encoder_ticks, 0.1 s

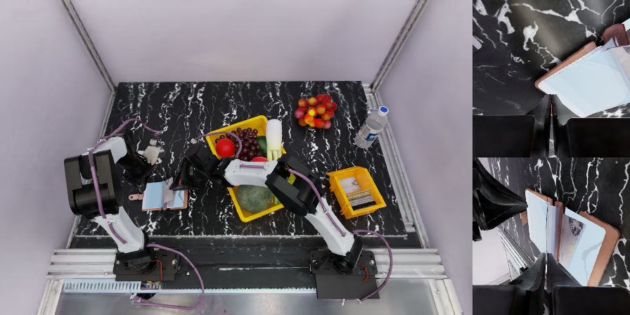R joints 59 133 92 3 -15 67, 246 242 52, 17 78 -60, 7 -61 -79, 0. L joints 12 101 58 -49 10 46, 253 360 15, 1 -18 -98, -54 -83 15, 0. Camera -172 14 963, 50 1 -86, 0 -100 -1
2715,3559,3091,2079,1874,2808,0,2189,3199,2707,1494,2164,2568,0

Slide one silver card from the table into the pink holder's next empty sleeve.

2715,3559,3091,2079,1874,2808,0,2188,3202,2708,1495,2171,2568,0
